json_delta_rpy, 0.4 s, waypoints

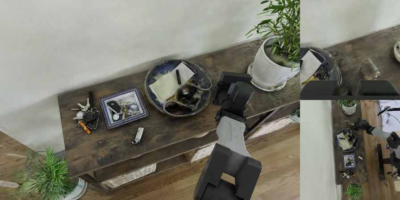R 490 -397 45, 85 -33 -40, -39 -92 -7, 5. Camera 152 3 757, 47 -16 -87, -32 -95 0

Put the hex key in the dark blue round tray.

{"arm": {"position": {"x": 19.9, "y": 22.9, "z": 91.1}, "rotation": {"roll": -3.6, "pitch": -3.8, "yaw": -0.4}, "grip": 0.00}}
